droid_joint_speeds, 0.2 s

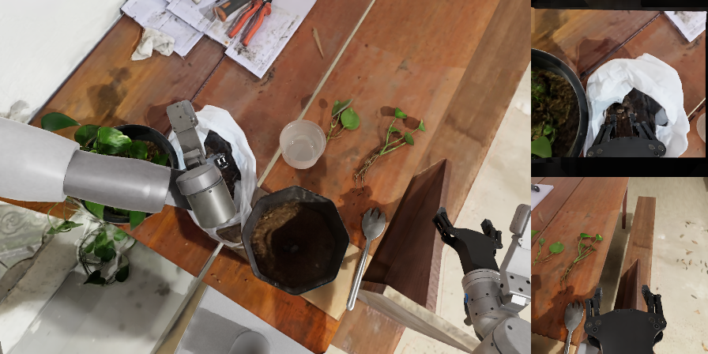R joints -8 21 0 -125 29 62 -10, 463 -239 124, 79 10 -60, 13 -99 1, 72. L joints -86 51 116 -119 -139 -38 79, 389 260 56, 40 36 -84, 71 -70 4, 26. Camera 218 43 751, 26 12 -96, 41 -91 0

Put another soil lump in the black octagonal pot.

[0.00, 0.00, 0.00, 0.00, 0.00, 0.00, 0.00, 0.00, -0.06, -0.15, 0.11, 0.14, -0.18, -0.24, 0.00, 0.64]
